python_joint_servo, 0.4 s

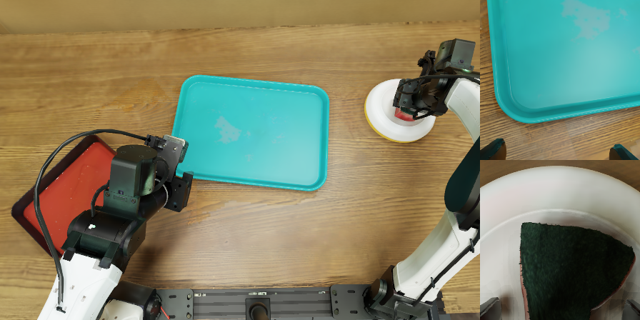R joints -18 121 87 -33 0 1, 471 -399 55, 39 -12 -91, -30 -95 0, 57. L joints -15 55 41 -37 3 3, 260 169 167, 60 -22 -77, -34 -94 1, 55. Camera 66 35 788, 33 1 -94, -2 -100 -1
right.servo_j([-0.309, 2.104, 1.515, -0.581, -0.007, 0.017])
right.gripper.move(0.057)
left.servo_j([-0.258, 0.957, 0.715, -0.651, 0.050, 0.045])
left.gripper.move(0.055)

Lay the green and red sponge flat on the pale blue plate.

right.servo_j([-0.307, 1.913, 1.448, -0.715, -0.004, 0.020])
right.gripper.move(0.058)
left.gripper.move(0.056)
